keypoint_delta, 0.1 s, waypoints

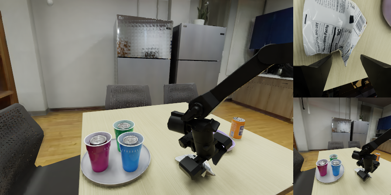R 223 353 405, 33 93 18, 81 -37 45, 58. Camera 393, 1 26 96, 100 -3 0

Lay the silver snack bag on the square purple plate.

R501509500496501497503498501
